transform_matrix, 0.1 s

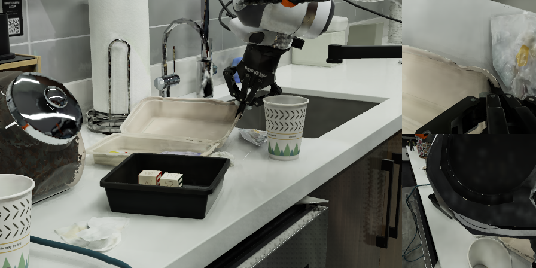R 766 417 64, 18 35 -92, -2 -93 -36, 2. Camera -592 232 366, 95 19 -25, 19 -98 0
matrix: 0.983 -0.018 0.182 0.766 -0.082 -0.932 0.352 0.417 0.164 -0.361 -0.918 0.064; gripper: 0.002

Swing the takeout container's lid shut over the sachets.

matrix: 0.963 0.016 0.271 0.759 -0.078 -0.939 0.335 0.416 0.260 -0.343 -0.903 0.078; gripper: 0.000
